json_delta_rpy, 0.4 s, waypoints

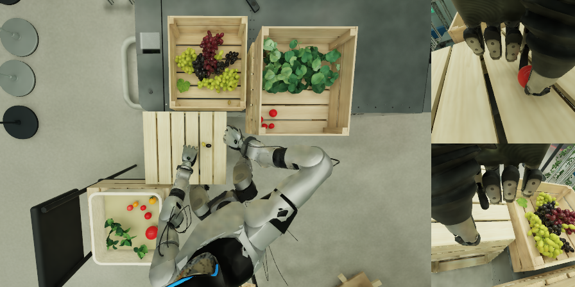R 171 -210 276, -19 -7 -98, 80 57 -20, 45, tips -18 63 142, -18 126 146, -20 81 88, -31 82 80, -48 89 77. L 201 4 123, -17 -3 -98, 72 -69 -11, 25, tips 7 74 141, 5 114 141, 11 84 89, 24 88 82, 39 94 78. Camera 252 -172 987, -8 6 -99, -56 -83 0

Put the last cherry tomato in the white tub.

{"right": {"position": {"x": -0.4, "y": 0.0, "z": -0.1}, "rotation": {"roll": 0.0, "pitch": 0.0, "yaw": -0.1}, "grip": 0.58, "thumb": {"thumb_x": -0.2, "thumb_y": 0.4, "thumb_z": -0.1}, "index": {"index_x": -0.2, "index_y": -0.6, "index_z": 0.0}, "ring": {"ring_x": 0.0, "ring_y": 0.0, "ring_z": 0.1}}, "left": {"position": {"x": -0.4, "y": -0.3, "z": 51.4}, "rotation": {"roll": 0.1, "pitch": 0.1, "yaw": 0.1}, "grip": 0.00, "little": {"little_x": 0.0, "little_y": 0.0, "little_z": 0.1}}}
